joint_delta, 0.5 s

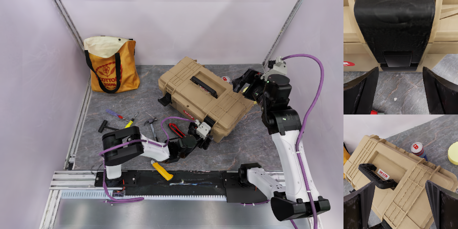R joints 6 55 70 -34 3 26, 306 -255 354, 95 8 -32, -6 -92 -40, 82. L joints -74 107 45 48 -29 -5, 210 -126 106, 71 -67 -20, -69 -72 -1, 67. Camera -166 9 954, 49 3 -87, 1 -100 -3

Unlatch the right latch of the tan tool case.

L500499498501500500476
